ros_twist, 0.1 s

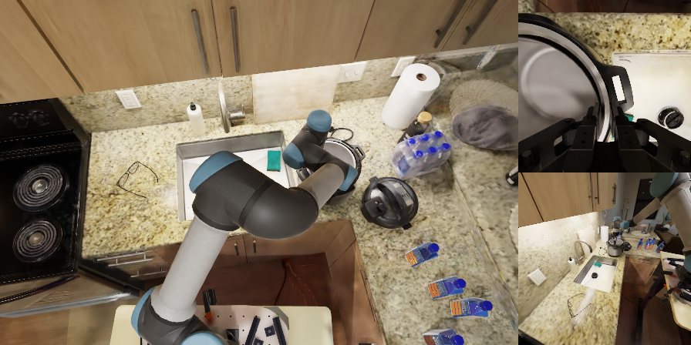R 643 -322 375, 0 0 -100, -15 99 0, 11. Camera 39 -131 1501, 45 0 -89, -1 -100 0

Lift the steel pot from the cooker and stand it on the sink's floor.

twist: {linear: {x: -0.002, y: 0.001, z: 0.060}, angular: {x: 0.00, y: 0.00, z: 0.00}}
gripper: {position: 0.000}
